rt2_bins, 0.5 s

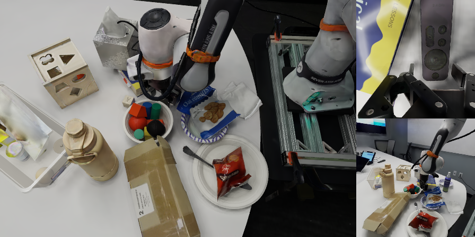R 469 59 20, 1 0 -100, -86 50 0, 66. Camera 384 514 776, 3 -46 -89, -100 -7 1

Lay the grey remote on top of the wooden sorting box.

0 128 128 121 128 128 128 77
